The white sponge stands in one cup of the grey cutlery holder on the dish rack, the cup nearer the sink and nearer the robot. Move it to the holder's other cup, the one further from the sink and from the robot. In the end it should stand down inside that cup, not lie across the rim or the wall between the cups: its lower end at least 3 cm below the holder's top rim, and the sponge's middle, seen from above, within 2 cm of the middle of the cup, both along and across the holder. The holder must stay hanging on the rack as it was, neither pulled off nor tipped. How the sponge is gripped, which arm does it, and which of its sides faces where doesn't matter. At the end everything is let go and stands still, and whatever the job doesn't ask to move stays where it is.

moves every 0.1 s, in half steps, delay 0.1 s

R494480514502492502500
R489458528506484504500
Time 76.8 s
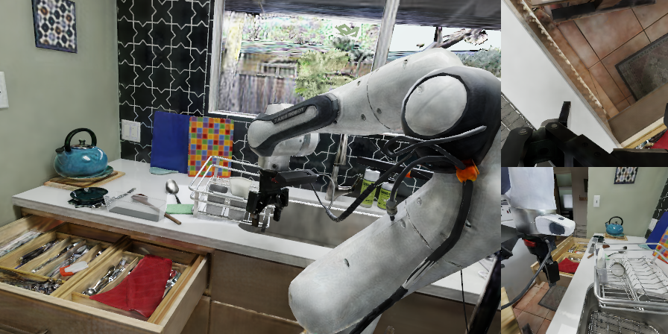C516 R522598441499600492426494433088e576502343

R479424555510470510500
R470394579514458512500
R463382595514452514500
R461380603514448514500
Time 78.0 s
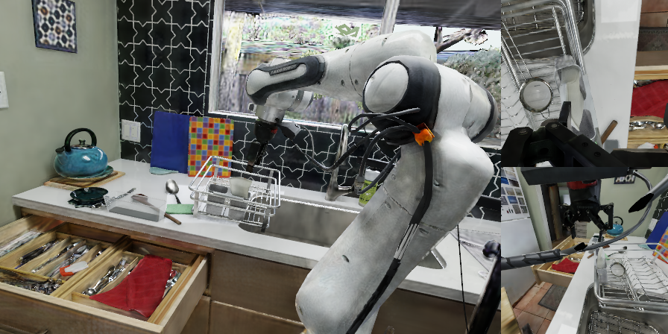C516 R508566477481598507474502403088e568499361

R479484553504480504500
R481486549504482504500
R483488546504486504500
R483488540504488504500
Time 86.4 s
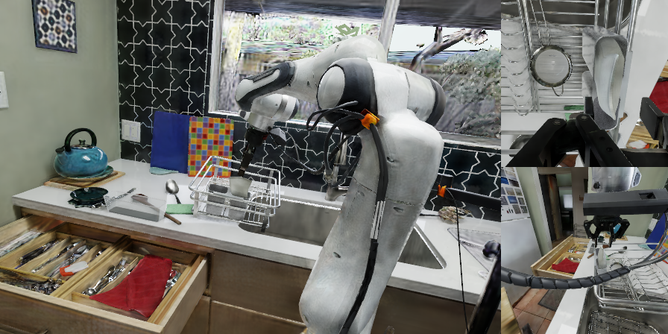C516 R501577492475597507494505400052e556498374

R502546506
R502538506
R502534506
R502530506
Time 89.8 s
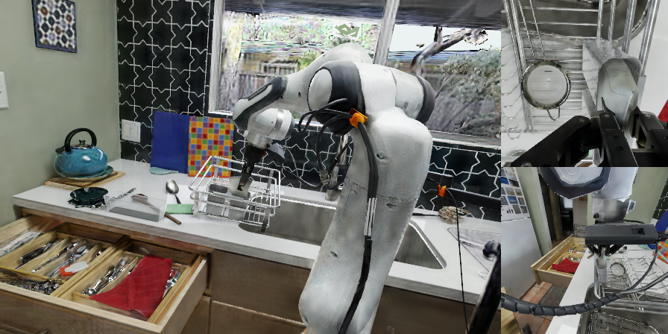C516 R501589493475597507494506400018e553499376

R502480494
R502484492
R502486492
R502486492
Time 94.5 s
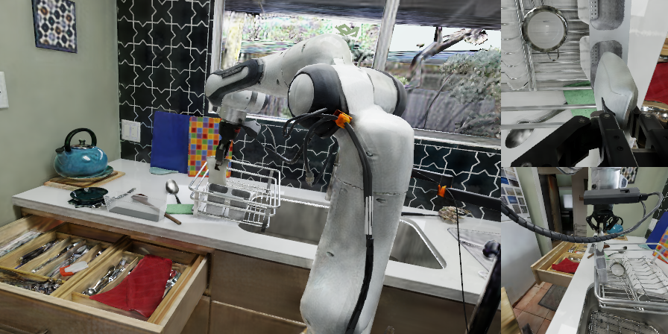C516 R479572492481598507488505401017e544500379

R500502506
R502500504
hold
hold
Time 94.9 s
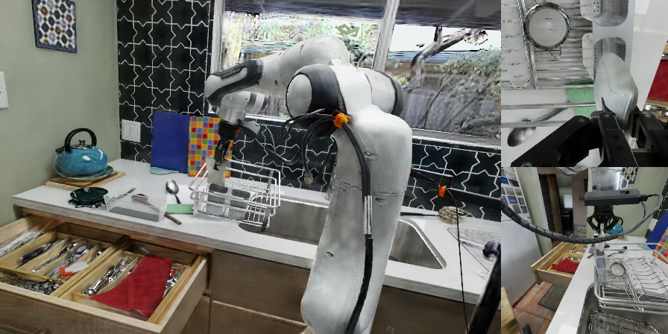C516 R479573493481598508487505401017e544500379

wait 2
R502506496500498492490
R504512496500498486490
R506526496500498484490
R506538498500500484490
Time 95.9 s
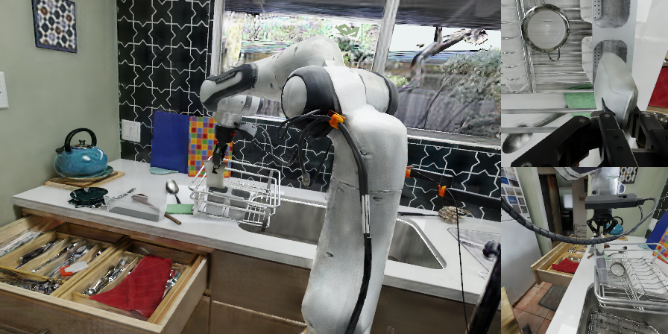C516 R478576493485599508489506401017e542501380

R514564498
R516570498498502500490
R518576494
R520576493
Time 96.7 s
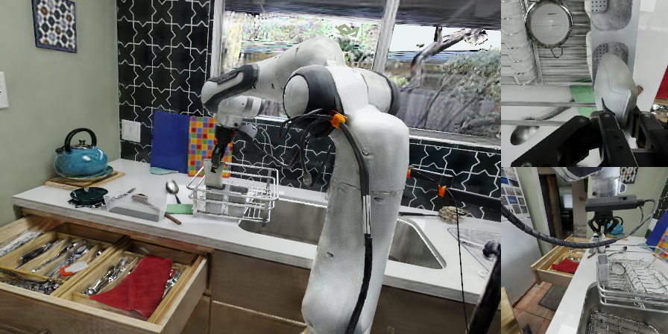C516 R477576495480597511487508401017e543500380

R528594487492496492490
R526594487492496490490
R526594487492496490490
R526594485492498490490
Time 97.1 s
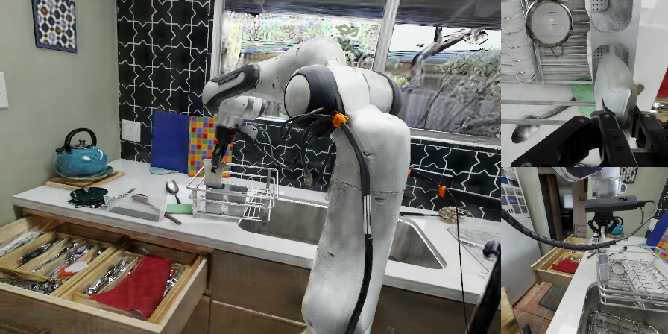C516 R477576495479597511487508401017e543500380

R526594485492498490490
R526594485492498490490
R526594485492496488490
R524594485492496488490
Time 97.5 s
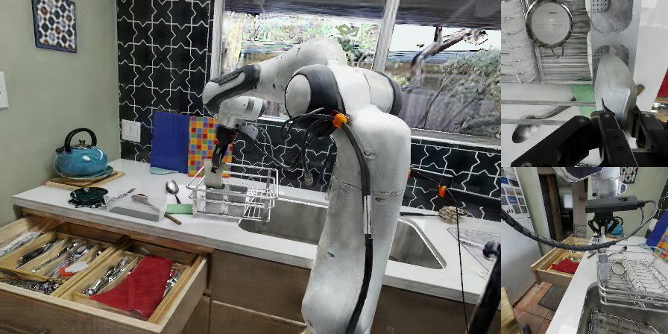C516 R477576495479597511486509401017e543500379

R524594485492496488490
R524594485492496488490
R524592485492496488490
R524592485492496488490
R524592485492496488490
R500500500500500500490
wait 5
R504502496
R506500492
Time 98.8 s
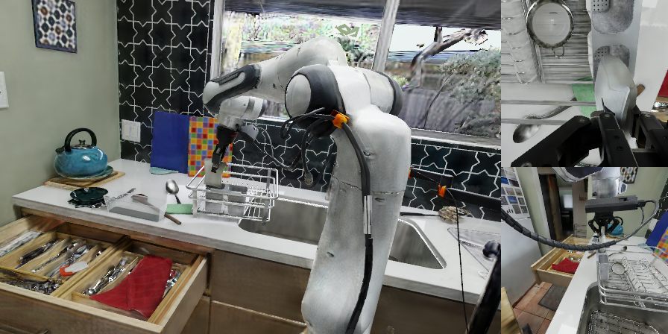C516 R477576495479597512486509401017e543500379

R510498490
R514496486
R516492484498500494490
R521486481496500490490
R525480479494498482490
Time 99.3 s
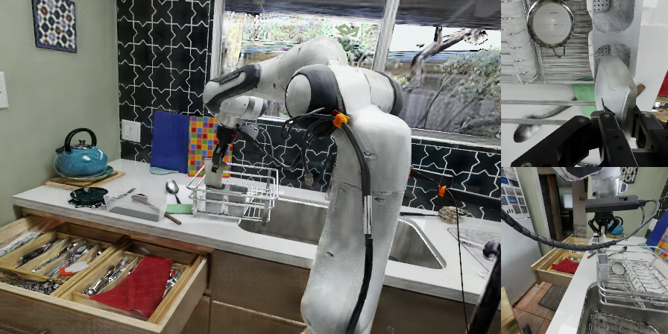C516 R477575495479597512486509401017e543500379

R529474477493498476490
R527476481491498476490
R524480489493500476490
R520490495495500480490
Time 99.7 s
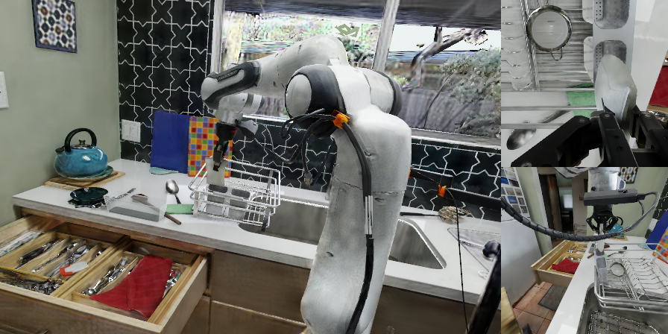C516 R479573492487599508489507401017e543500379

R516496498496502484490
R514498498496502488490
R514498498496502490490
R516496496498502490490
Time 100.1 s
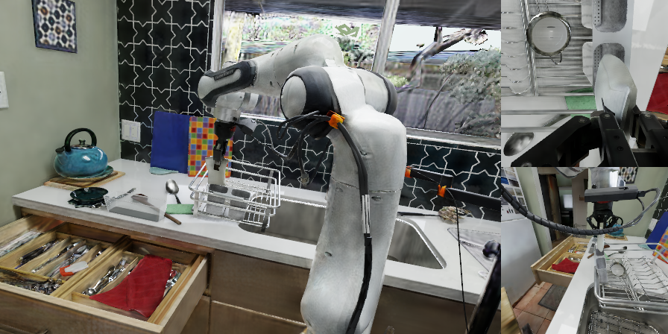C516 R479573492490599507489506401017e541501380

R516494496498502492490
R512494498498502494490
R506496498
R504498500
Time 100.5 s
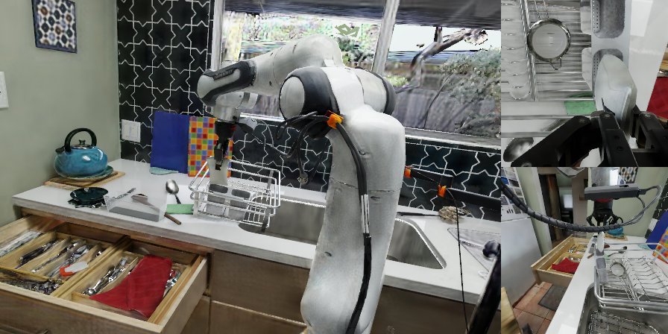C516 R481572492493600507489506401017e541501381

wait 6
R500506500
R500512502
R500518502
R500524502
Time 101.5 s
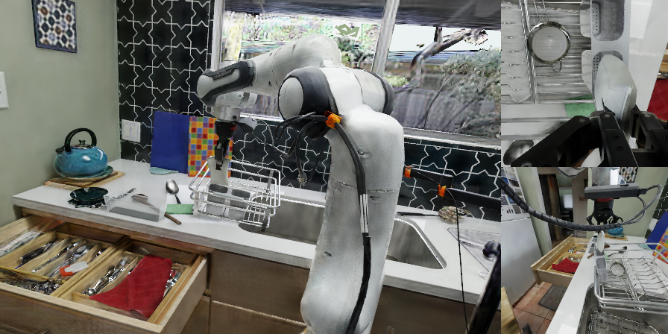C516 R481573492494600506489505401017e540501381

R498528502
R496528502
R496524502
R494524502
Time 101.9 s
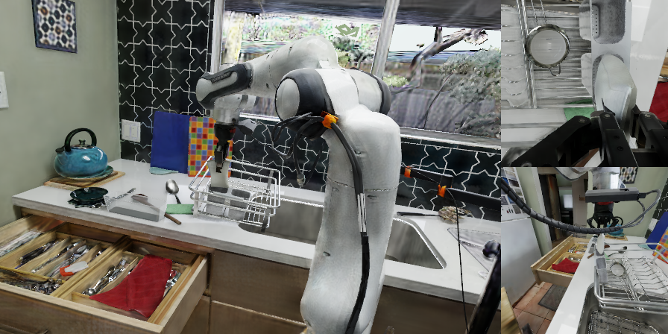C516 R482575492496600505488504401017e539501382

R494526504504498504490
R494528504504498506490
R494524502504498506490
R494518502504498506490
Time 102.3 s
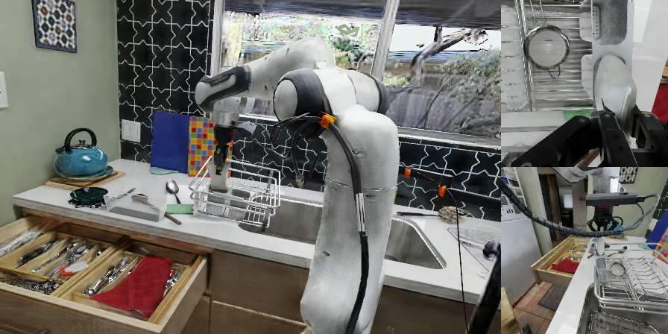C516 R482577493496600505488505401017e539502382

R494512500504498506490
R494510500504498506490
R494510500504498506490
R494510500504498506490
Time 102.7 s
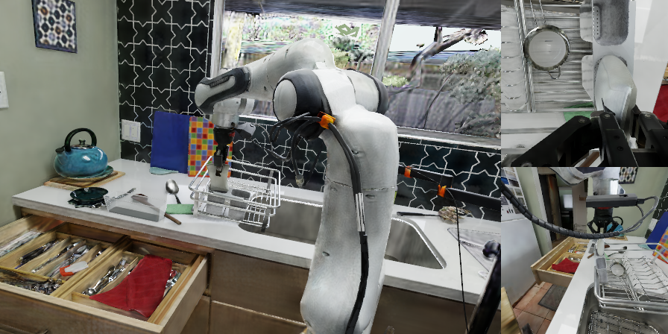C516 R481578493496600506488505401017e538502382

R496508496502498506490
R496504494
R496498492
R496494492
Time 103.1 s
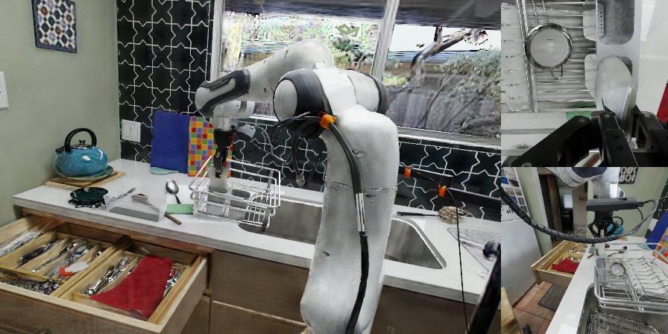C516 R481580494495600507488506401017e539502382

R498494494
R498496496
hold
hold
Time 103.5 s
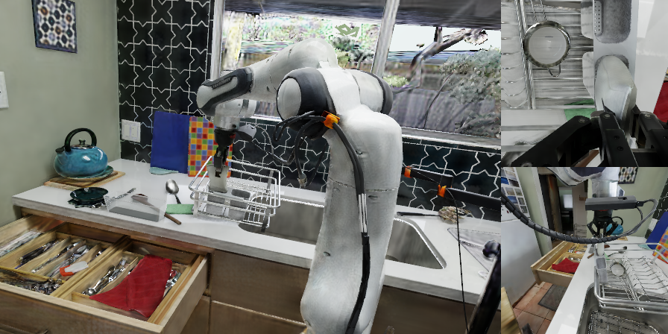C516 R481579493493600507489506401017e540501381

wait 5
R498512502
R498524504
R498522504
R500526504
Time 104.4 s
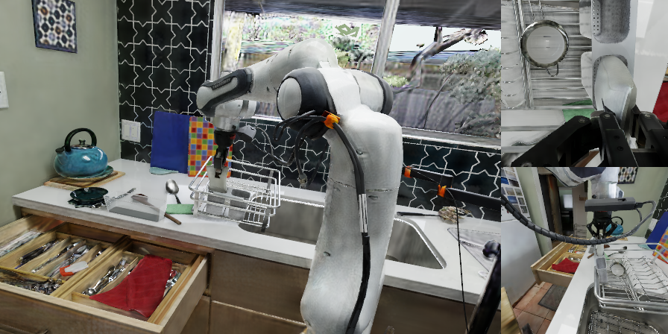C516 R481580492493600506489506401017e540501381

R500524506
R500524506
R500520506
R500520506
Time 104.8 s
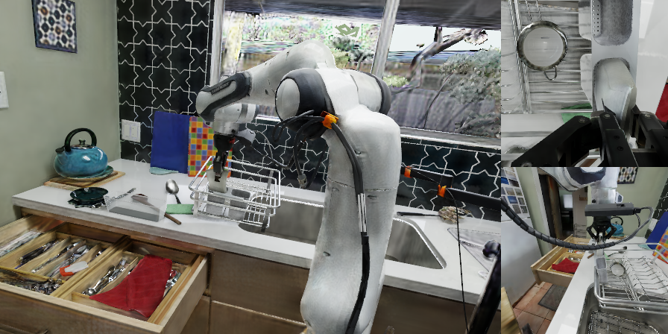C516 R481584493493600506489506401017e539501382

R500520506
R500522506
R500518506
R502512506
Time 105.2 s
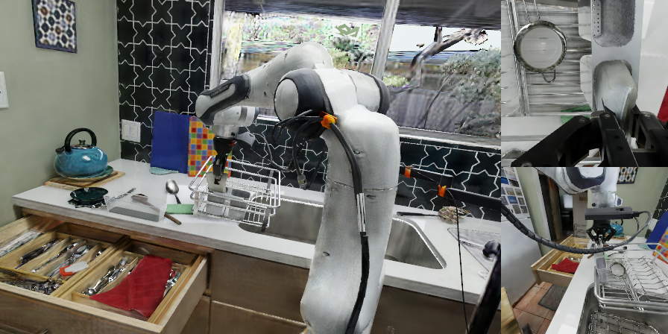C516 R481586493493600506489506401017e539502382

R502508504
R502504504
R502504504
R502504504
R502502504
R502502504
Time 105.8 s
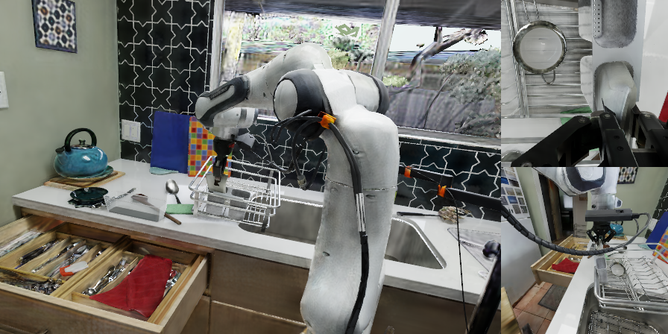C516 R481587493493600506489506401017e538502382

hold
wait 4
R500498502500500500540
R500498502500500500540
R500496502500500500540
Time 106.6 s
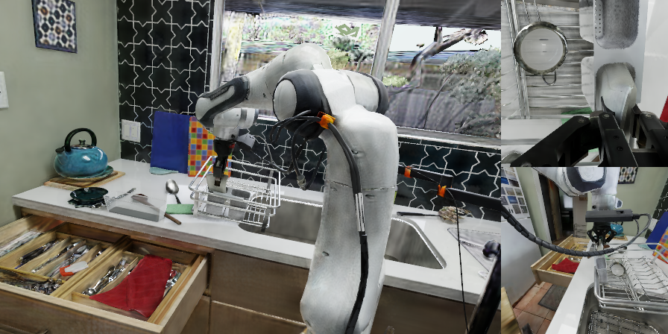C516 R481587493493600507489506401027e538502382

R500496500500500500540
R502480498500500500540
R504464496500500500540
R512426494500500500533
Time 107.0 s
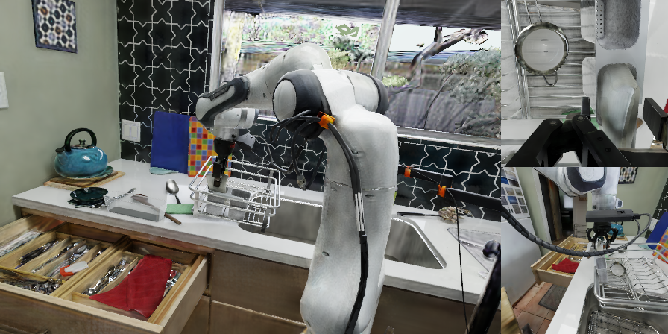C516 R481587494493599507489506401064e539502382

R522394489498500498523
R531378481496500498514
R535374479496500496505
R531410481
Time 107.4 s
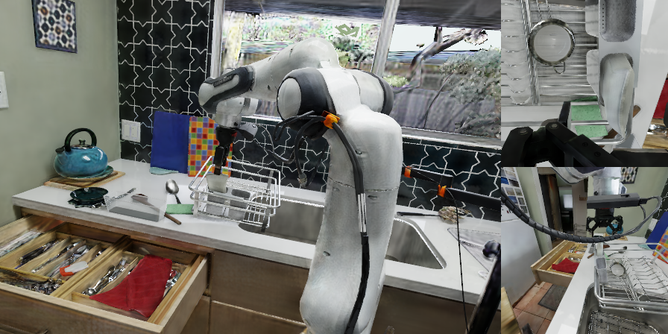C516 R482573494491599507489506401088e541501381

R524448485498500494500
R520480489498500492500
R518496488496500492500
R516498488496500492500
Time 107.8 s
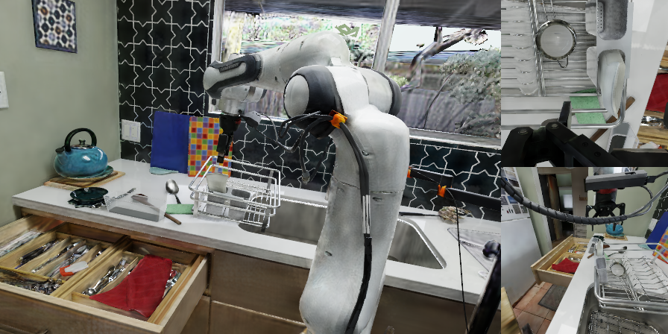C516 R483566493490599508489507401088e543500380

R516498488496500492500
R512496492498500494500
R508494496
R504494496
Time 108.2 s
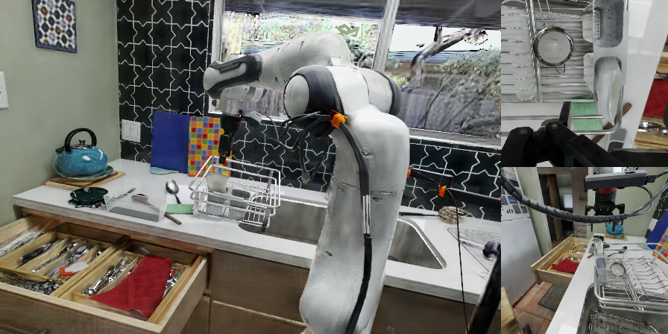C516 R485567492493600506489506401088e543500380

R500494498
hold
hold
hold
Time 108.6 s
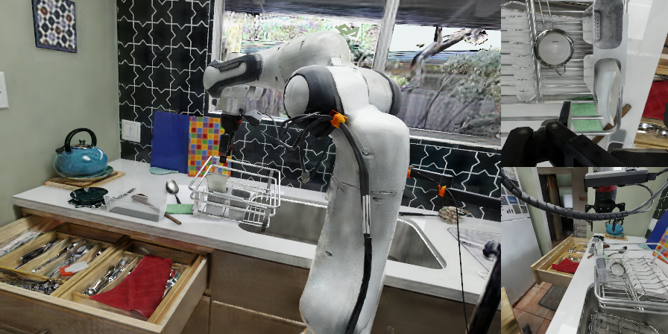C516 R485566492493600506490506401088e543500380

hold
hold
hold
hold
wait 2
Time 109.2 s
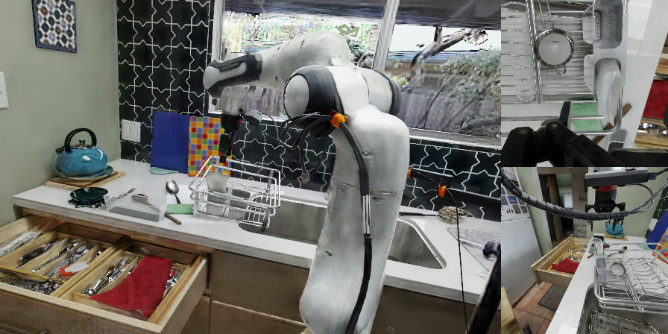C516 R485566492493600506489506401088e543500380

hold
hold
hold
hold
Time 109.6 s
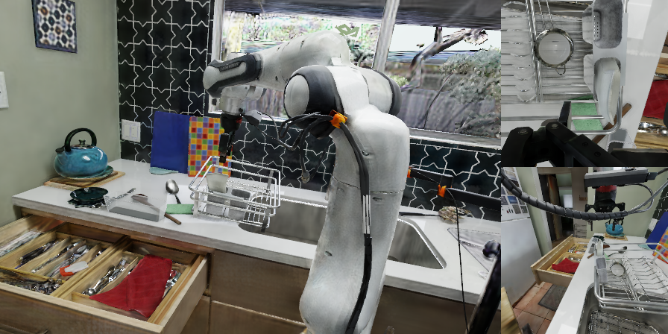C516 R485566492493600506489506401088e543500380

hold
hold
hold
hold
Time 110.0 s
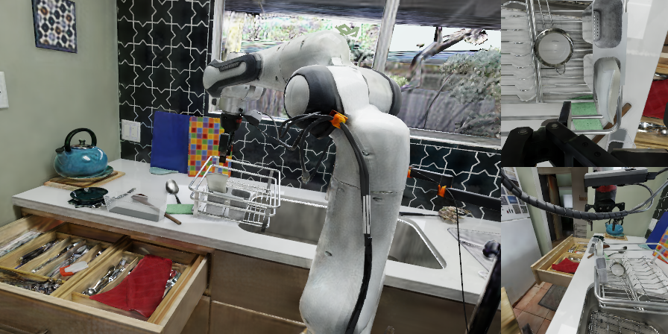C516 R485566492493600507489506401088e543500380

done
